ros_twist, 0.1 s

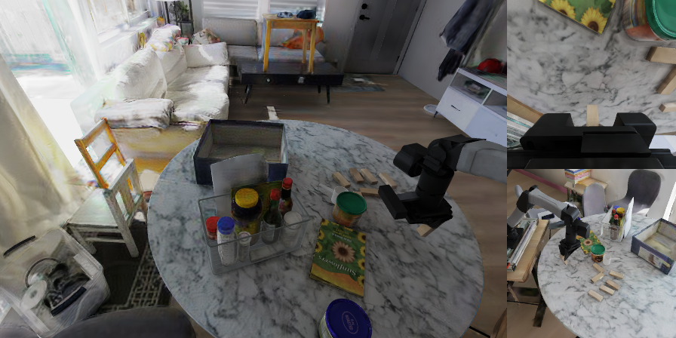R 386 -209 85, -11 -17 -98, 81 -59 1, 23. Camera 370 455 587, 59 -51 -62, -63 -78 5

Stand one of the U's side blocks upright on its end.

twist: {linear: {x: -0.050, y: 0.023, z: -0.044}, angular: {x: -0.28, y: 0.32, z: 0.12}}
gripper: {position: 0.017}
